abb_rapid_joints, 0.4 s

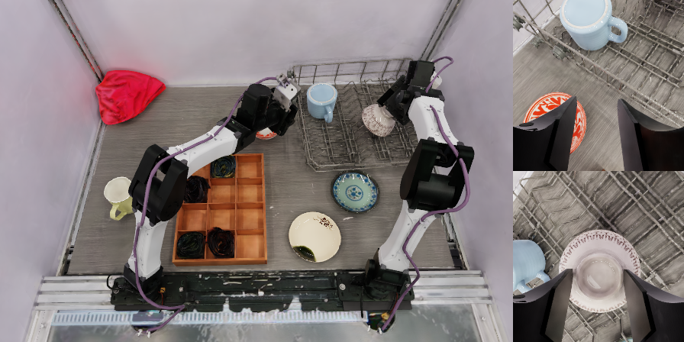R joints -14 113 95 -30 3 32, 504 -412 146, 63 -20 -75, -61 -72 -32, 52. L joints -38 121 94 5 9 10, 471 -88 173, 62 -68 -38, -76 -64 -10, 40. Camera -170 -5 965, 49 1 -87, -1 -100 -2
T_ROB_R: MoveAbsJ [-13.7,113.1,94.7,-30.4,3.5,32.1], vmax, fine, tool0;
T_ROB_R: g_MoveTo 52.2;
T_ROB_L: MoveAbsJ [-38.4,120.7,93.5,5.2,9.4,9.7], vmax, fine, tool0;
T_ROB_L: g_MoveTo 39.7;

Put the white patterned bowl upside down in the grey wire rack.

T_ROB_R: MoveAbsJ [-18.0,120.6,95.8,-24.0,18.3,20.3], vmax, fine, tool0;
T_ROB_R: g_MoveTo 11.4;
T_ROB_L: MoveAbsJ [-40.9,133.3,115.5,-24.4,-4.8,15.7], vmax, fine, tool0;
T_ROB_L: g_MoveTo 39.9;
